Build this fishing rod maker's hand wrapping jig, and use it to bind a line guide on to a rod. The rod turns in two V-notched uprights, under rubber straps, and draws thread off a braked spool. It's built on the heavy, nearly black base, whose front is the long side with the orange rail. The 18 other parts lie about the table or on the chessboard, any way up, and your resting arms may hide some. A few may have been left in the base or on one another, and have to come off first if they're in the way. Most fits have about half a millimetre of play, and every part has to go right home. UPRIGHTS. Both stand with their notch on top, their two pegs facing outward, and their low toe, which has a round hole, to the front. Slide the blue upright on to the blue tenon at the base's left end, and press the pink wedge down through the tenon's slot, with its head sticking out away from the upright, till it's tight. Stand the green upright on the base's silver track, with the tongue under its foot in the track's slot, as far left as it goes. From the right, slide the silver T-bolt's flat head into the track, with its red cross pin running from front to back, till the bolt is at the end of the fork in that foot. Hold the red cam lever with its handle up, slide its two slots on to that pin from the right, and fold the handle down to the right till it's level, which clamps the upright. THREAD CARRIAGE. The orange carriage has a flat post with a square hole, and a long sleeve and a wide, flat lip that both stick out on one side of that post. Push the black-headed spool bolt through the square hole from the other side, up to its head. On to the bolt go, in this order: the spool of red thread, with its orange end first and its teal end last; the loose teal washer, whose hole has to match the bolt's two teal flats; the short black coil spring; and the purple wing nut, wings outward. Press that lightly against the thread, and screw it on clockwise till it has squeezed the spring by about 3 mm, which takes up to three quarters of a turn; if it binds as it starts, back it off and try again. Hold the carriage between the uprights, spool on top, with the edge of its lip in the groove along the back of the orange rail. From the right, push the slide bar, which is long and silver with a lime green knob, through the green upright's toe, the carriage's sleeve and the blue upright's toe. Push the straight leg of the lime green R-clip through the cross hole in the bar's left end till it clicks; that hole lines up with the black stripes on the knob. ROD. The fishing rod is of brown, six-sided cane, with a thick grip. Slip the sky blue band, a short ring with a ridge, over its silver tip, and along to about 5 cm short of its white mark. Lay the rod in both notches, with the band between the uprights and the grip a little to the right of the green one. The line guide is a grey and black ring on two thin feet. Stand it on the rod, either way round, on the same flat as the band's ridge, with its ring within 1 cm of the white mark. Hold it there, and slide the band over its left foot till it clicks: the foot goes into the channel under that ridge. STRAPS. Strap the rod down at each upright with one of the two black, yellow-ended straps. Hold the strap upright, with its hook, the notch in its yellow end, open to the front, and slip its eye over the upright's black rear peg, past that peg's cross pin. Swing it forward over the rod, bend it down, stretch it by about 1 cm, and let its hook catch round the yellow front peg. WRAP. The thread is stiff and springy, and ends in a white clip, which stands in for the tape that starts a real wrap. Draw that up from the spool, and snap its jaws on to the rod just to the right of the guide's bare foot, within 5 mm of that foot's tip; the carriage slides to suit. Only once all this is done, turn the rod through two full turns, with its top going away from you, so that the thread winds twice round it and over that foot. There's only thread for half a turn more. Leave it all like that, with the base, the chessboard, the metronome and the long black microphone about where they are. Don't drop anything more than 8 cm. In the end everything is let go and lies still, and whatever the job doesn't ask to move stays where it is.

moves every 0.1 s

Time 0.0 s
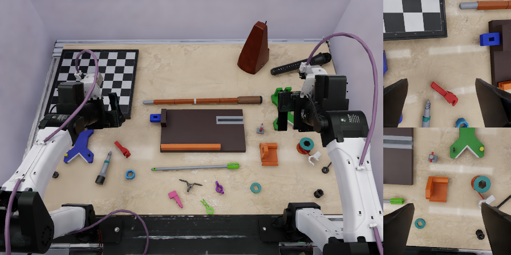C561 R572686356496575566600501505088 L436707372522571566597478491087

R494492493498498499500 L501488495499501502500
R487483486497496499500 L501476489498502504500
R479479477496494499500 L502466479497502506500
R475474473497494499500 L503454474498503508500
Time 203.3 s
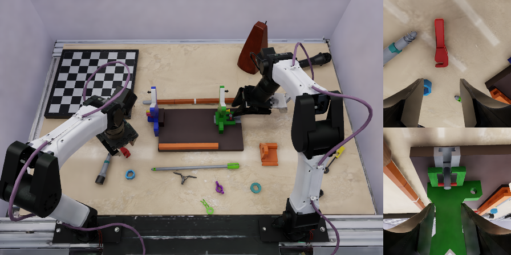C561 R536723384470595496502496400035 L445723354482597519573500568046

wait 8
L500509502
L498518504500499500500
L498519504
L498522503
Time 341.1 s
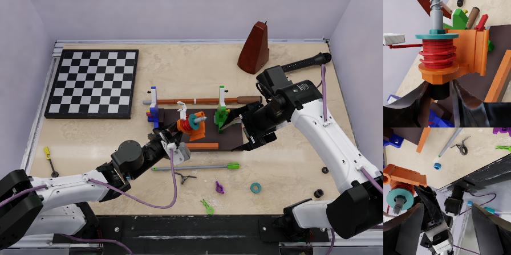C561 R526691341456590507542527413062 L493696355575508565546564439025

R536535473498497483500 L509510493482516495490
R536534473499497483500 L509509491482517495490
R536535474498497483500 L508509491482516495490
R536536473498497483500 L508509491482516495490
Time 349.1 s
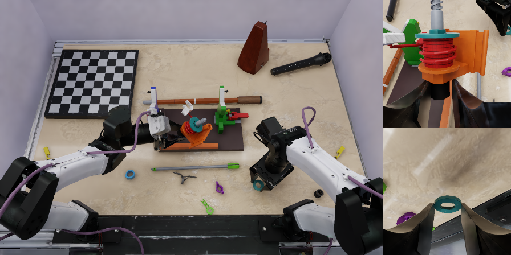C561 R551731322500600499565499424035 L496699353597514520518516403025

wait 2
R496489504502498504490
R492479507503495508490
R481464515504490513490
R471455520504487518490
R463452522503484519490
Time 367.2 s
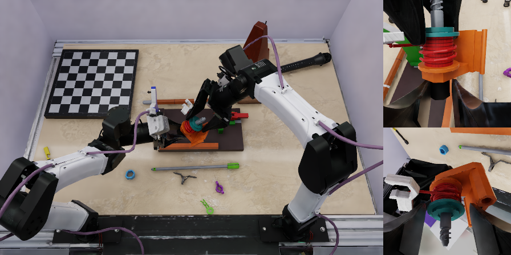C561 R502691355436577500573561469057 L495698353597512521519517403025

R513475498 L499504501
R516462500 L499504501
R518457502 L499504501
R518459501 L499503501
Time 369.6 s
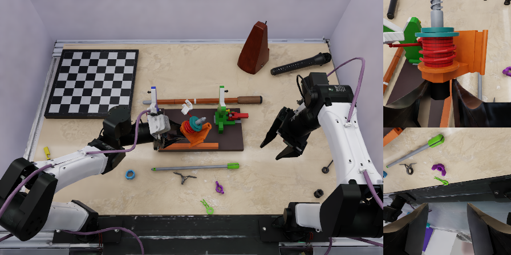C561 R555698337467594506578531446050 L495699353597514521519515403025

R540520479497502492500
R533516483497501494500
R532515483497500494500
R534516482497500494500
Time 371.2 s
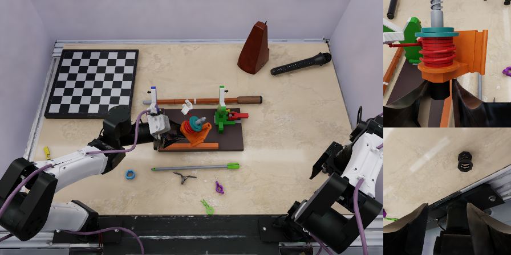C561 R594718319494600504572507431050 L495699353597514521519515403025

R514513493497501496500
R511513493497501497500
R511511494497502497500
R510510494497502497500
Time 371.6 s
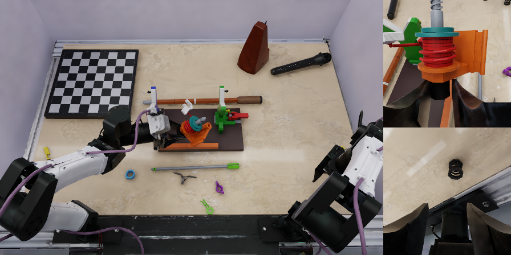C561 R597721318498600504571504430050 L495699353597514521519516403025

R510509494497502497500
R509510494497502498500
R508509494497502498500
R506507495497502499500
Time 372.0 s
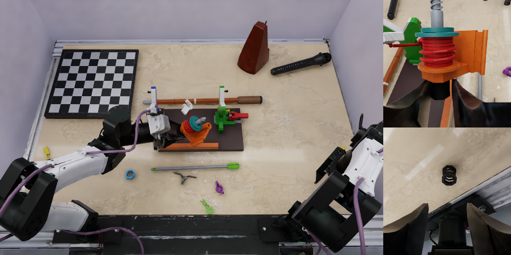C561 R599723318501600503570501429050 L495699353597514521519516403025

R504505496
R502503496
R501503496
R501503496497501501500
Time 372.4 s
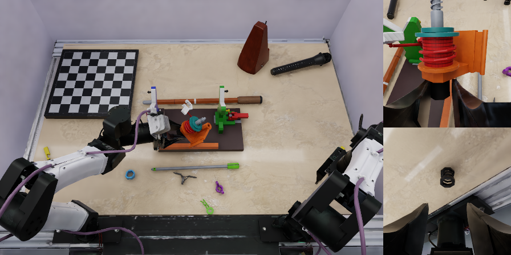C561 R599724318502600503570500428050 L495699353597514521519515403025

R501503496
R500502497
R500501498
hold
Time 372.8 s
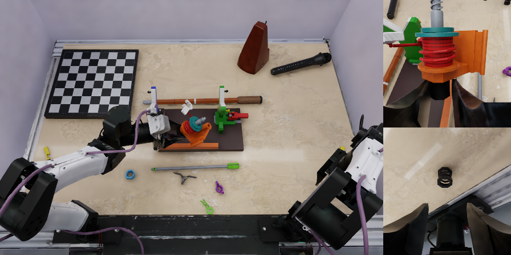C561 R600724317502600501569499428050 L495699353597514521519515403025

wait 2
R499510501
R498519501500502500500
R499519502
R500518504
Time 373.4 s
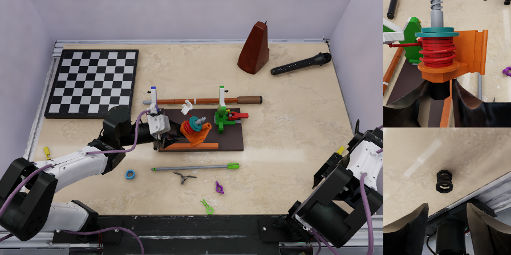C561 R598729315500600499569499428050 L495699353597514521519515403025

R503516508503503498500
R503516507503503498500
R502515506502503499500
R502509507502502499500
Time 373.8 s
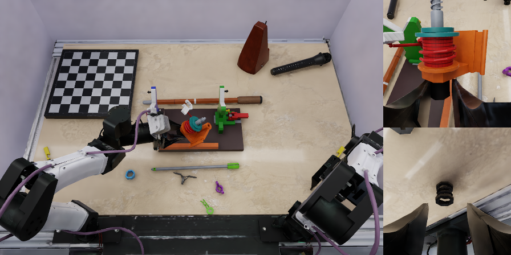C561 R598734316500600499568499427050 L495699353597514521519515403025

R502508507502502499500
R502508506
R501509505
R500509504
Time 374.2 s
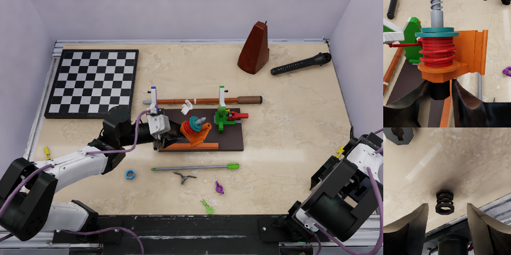C561 R599737316501600500567499426050 L495699353597514521519515403025

R500508504
R500505504
R500502504
R500501505
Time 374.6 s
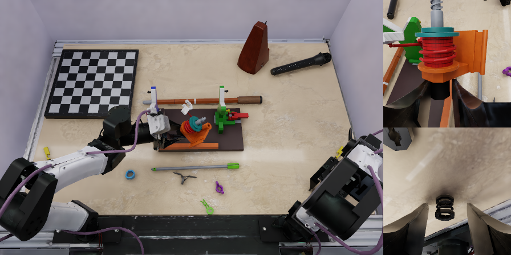C561 R599738316501600500567499426050 L495699353597514521519515403025

R500500504
R500500504
R499500503
R499500503
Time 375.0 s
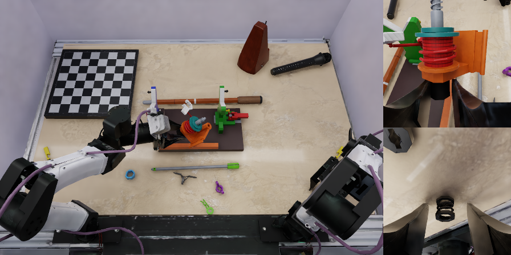C561 R599739317501600500567499425050 L495699353597514521519515403025

R500500502
R499499502
hold
hold
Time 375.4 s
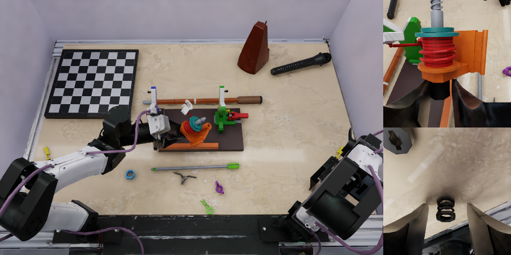C561 R599739317502600500566499425050 L495699353597514521519515403025

R500499501501499500460
R500499501500500500460
R500499500500500500472
R500499500500500500490
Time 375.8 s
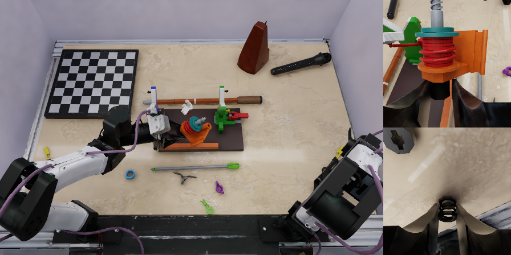C561 R599739317501600501566500425021 L495699353597514521519515403025

R501499500500500500490
R501499500500500500490
R501492500
R501484500
R501477501
R502471502
R502477502
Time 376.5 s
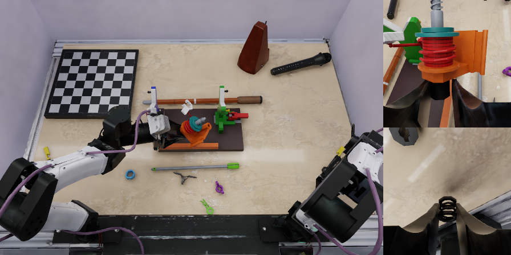C561 R599735317501600501566500425021 L495699353597514521519515403025

R501485500
R499492499
R500494500
R502494502
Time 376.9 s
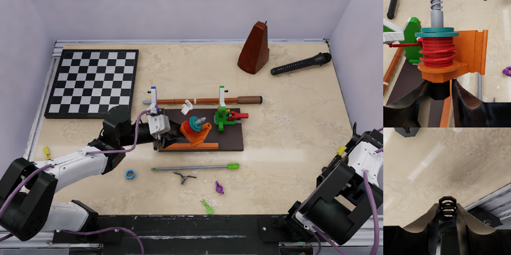C561 R599732317501600500566500425021 L495699353597514521519515403025

R503494502
R503495503
R502497502
R501498501
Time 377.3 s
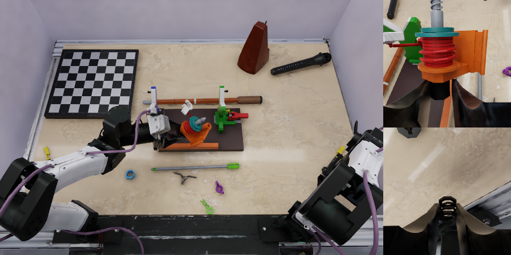C561 R599731318501600501566500425021 L495699353597514521519515403025

hold
hold
hold
R492490504501498503490
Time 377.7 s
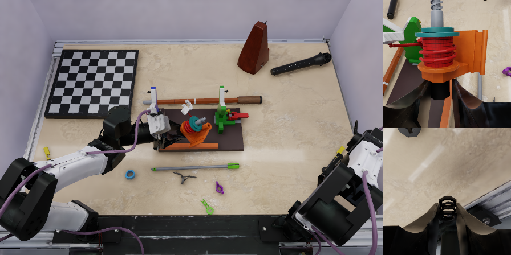C561 R599731317502600501566500425021 L495699353597514521519515403025

R484480507502496507490
R466468514502495512490
R450463519502494516490
R443467517501496517490
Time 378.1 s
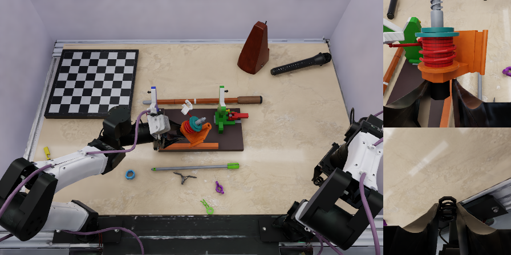C561 R592722324495600505572507431021 L495699353597514521519515403025

R444472513499498516490
R449476510498501515490
R462483507497503511490
R464483509498503510490
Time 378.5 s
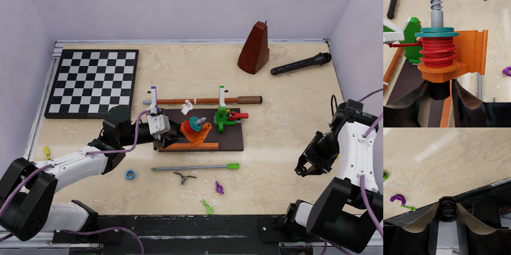C561 R579714328484599505574515435021 L495699353597514521519515403025

R463482510498503510490
R459479513498501511490
R466484511498501510490
R466484511497502510490
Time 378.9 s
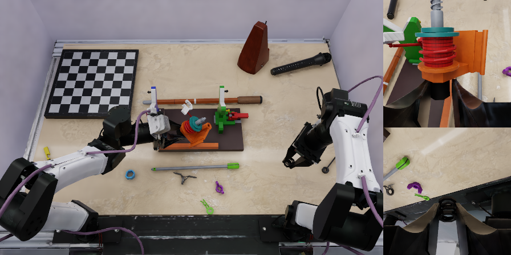C561 R569708332477597506575522437021 L495699353597514521519515403025

R464484511497502510490
R459480514497501510490
R466484512498501509490
R460479515497501510490
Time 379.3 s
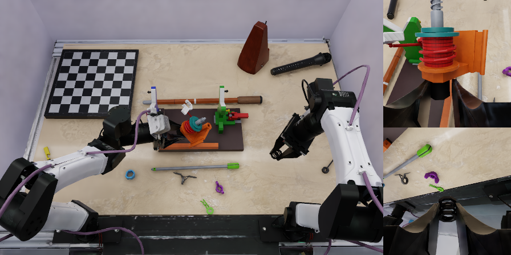C561 R558702336471595506575527439021 L495699353597514521519515403025

R452474518497500512490
R441466524497499514490
R435463526498498516490
R436463525496499516490
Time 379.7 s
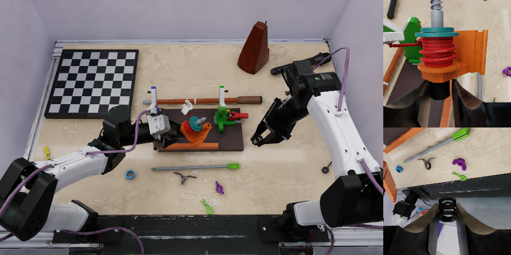C561 R542691343461592506575536444021 L495699353597514521519515403025

R436463524496499516490
R443469521496499515490
R452476516496500514490
R462483512495500512490
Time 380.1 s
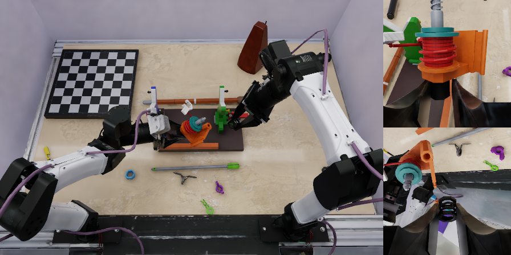C561 R526682349450586504572544446021 L495699353597514521519515403025

R468487512496500510490
R474490511498499508490
R477495509498499508490
R479498508499499508490
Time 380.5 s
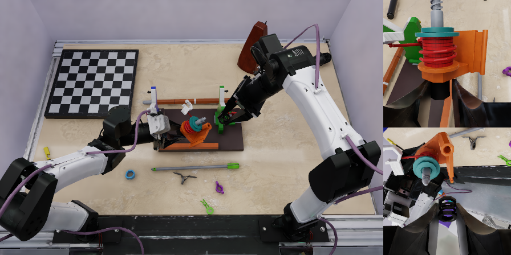C561 R520678351445584502570547446021 L495699353597514521519515403025

R480499508499499508490
R480500509500498508490
R481500509500498507490
R482500509500498507490
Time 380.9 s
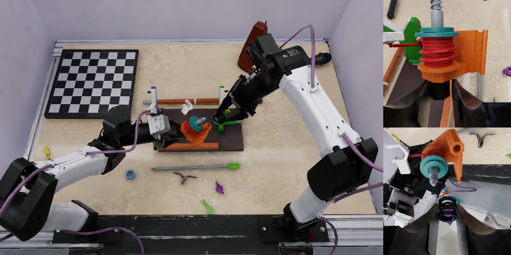C561 R517678352442581501569549447021 L495699353597514521519515403025

R482500509500498507490
R484499508500498507490
R486499508501498506490
R489499507501499505490
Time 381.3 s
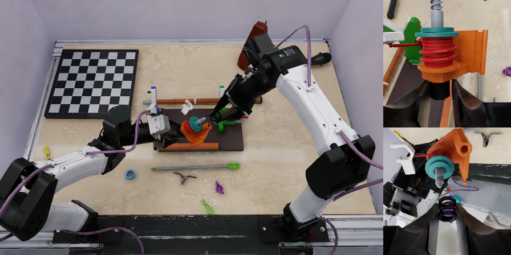C561 R514678353440580501568551447021 L495699353597514521519515403025

R490499506501499504490
R491500505500499504490
R492500505500499504490
R493500505500499504490
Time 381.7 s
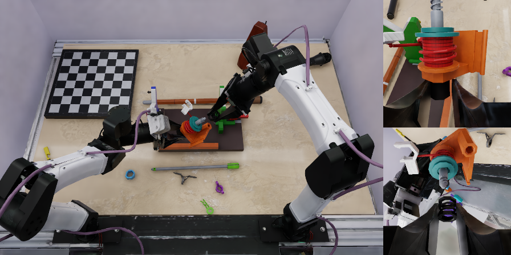C561 R513678353438579500567553448021 L495699353597514521519515403025

R495500504
R497500502
hold
hold
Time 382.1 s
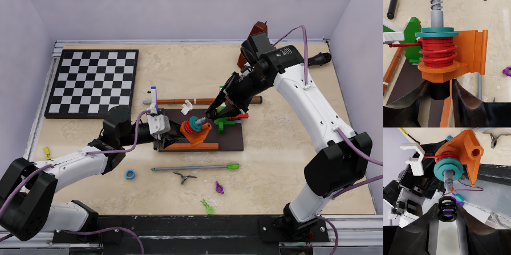C561 R512678354436577501566555448021 L495699353597514521519515403025

hold
R501501499
R501501499
R501501499
R501501499
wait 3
R499504499
R498506499
R498507499
R497509499499499500490
R497511500
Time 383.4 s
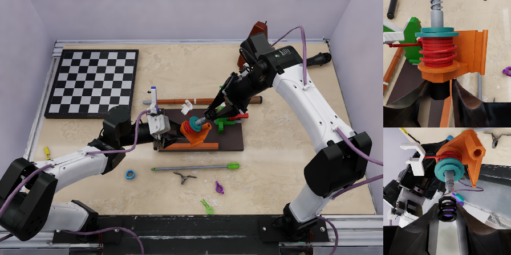C561 R511678354436577500566555449021 L495699353597514521519515403025

R497511500
R498510500
R498509500
R499507500
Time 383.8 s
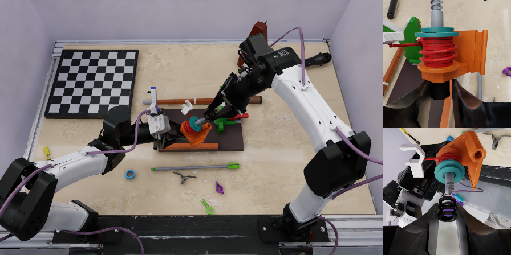C561 R511679354436577500566555449021 L495699353597514521519515403025

R499507500
R500507499
R500507499
R500505499
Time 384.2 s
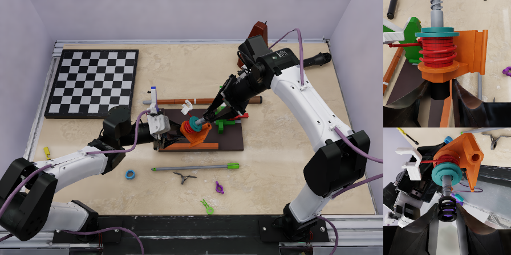C561 R511680354436577499566554448021 L495699353597514521519515403025

hold
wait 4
R500501500
R500502500500499499490
R499502502501500500490
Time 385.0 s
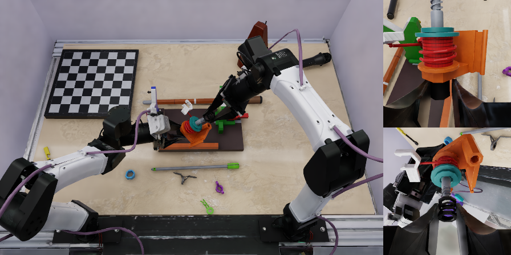C561 R510681354436577499566554448021 L495699353597514521519515403025

R497502503502501501490
R496502502501501502490
R494501500500500503490
R496500499500499501490
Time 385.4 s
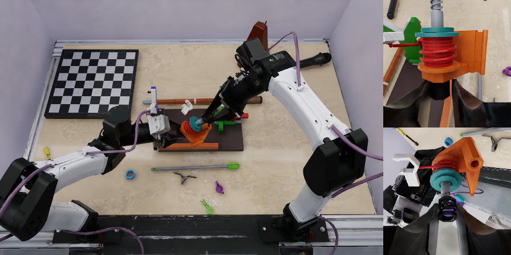C561 R509683354436576499566555448021 L495699353597514521519515403025

R497501498500498500490
R499503500501500498490
R499504502502501497490
R497504502502502499490
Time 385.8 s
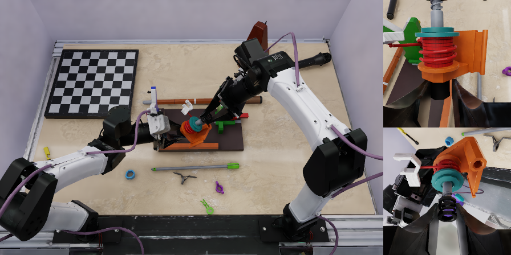C561 R508683354435576499566555449021 L495699353597514521519515403025

R496503502502502501490
R496503501501500501490
R497500499500499501490
R499499500501499500490
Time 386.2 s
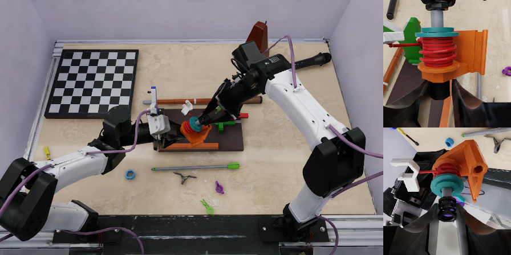C561 R507685354435576499565555448021 L495699353597514521519515403025

R500499501502500499490
hold
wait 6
R501499501
R501499501
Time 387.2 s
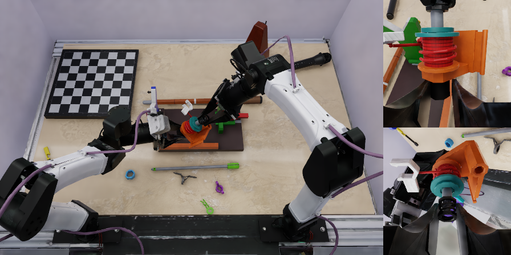C561 R507685354436576499566555448021 L495699353597514521519515403025

R501498501
R501498501
R501498501
R501498501
R499500501
R498503500500500499490
R496504501501501499490
R495505502501501500490
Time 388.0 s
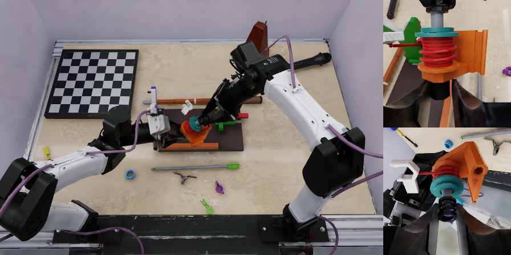C561 R507685354436577500566555449021 L495699353597514521519515403025

R494506501500501501490
R494507499499500502490
R493508499
R494509498498499501490
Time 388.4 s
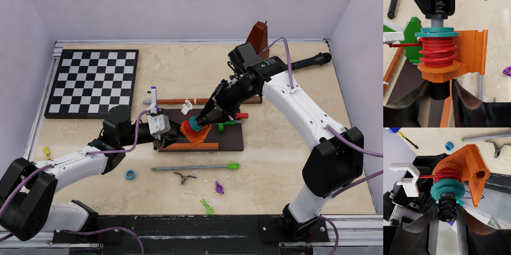C561 R505686355436577500566555449021 L495699353597515522519515403025

R494509499498500500490
R494510499499501499490
R494509499499501500490
R495507500498500502490
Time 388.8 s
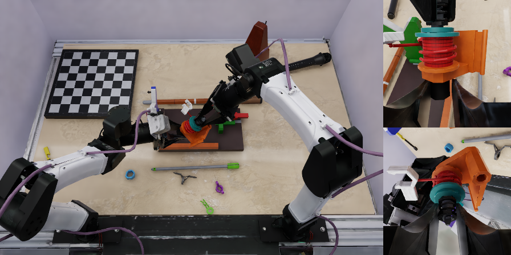C561 R505687355437577501567555449021 L495699353597514522519515403025

R497505500
R498504499
R498504499
R498504499
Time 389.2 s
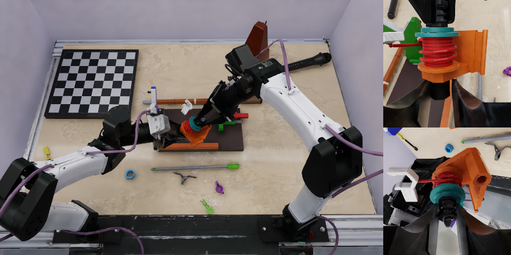C561 R504688355436577501566555449021 L495699353597514522519515403025

R498504499
R498503499
R499502499
R499502499
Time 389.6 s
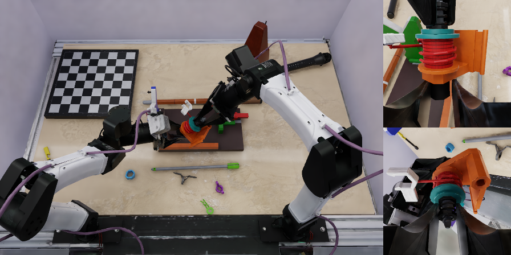C561 R504688355436577500566556449021 L495699353597515522519515403025

hold
hold
hold
hold
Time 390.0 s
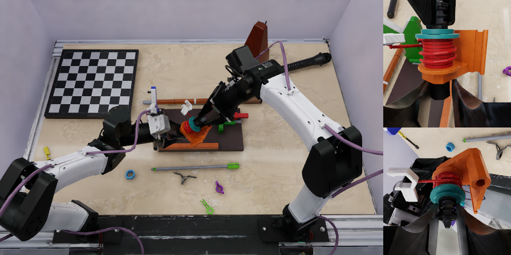C561 R504688355435576500565556449021 L495699353597515522519515403025

R500501500499500499524
R500501500500500499524
R500501500500500499521
hold
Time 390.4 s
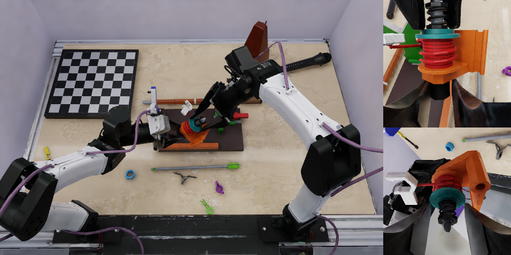C561 R504689355435576499565555448044 L495699353597515521519515403025

R501498500
R501498500
R501498500
R506492500
R511487500
R519477500
R525467501
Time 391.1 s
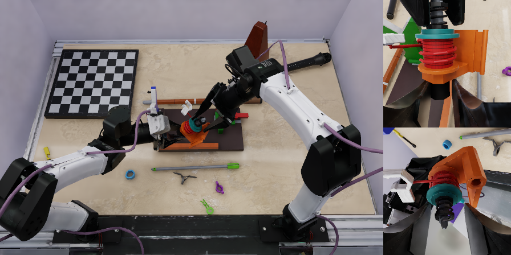C561 R505688354436577498566553447044 L495699353597514521519515403025

R528463503503500501500
R528464499
R523470482 L501500501505494500490
R519474467 L501500501510488500490
